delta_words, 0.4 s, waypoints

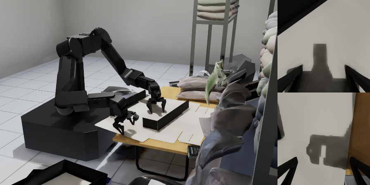R -64 761 1480, 25 96 10, -56 23 -80, 99. L 127 777 1755, 13 78 -62, -98 0 -21, 80. Camera 793, 0 34 94, 100 0 0

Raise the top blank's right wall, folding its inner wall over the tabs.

R left 1 down 11 near 10 tipnear 1 cw 1 open 1 L left 3 down 6 tipaway 1 tipleft 1 open 1
